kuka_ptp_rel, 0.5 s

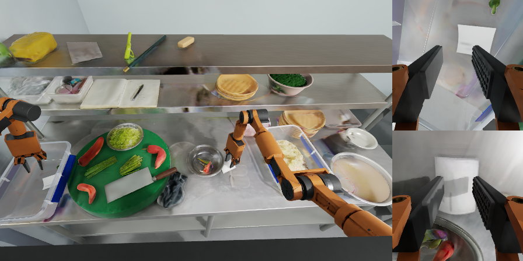R joints 148 -96 -92 -28 -1 86 72, 567 -205 33, 0 1 -100, -91 -41 -1, 34. L joints -122 -57 118 -73 -29 102 -40, 487 659 138, -13 24 -96, 46 -84 -28, 34. Torso joints 54. Base. Camera 58 1 853, 66 -4 -75, -3 -100 2

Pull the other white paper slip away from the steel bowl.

R: PTP_REL {A1 0.34, A2 0.00, A3 -0.20, A4 3.50, A5 0.23, A6 -3.20, A7 0.06}
R: GRIP(35.8)
L: PTP_REL {A1 -0.35, A2 0.06, A3 0.00, A4 -0.70, A5 -0.21, A6 1.03, A7 -0.25}
L: GRIP(35.4)
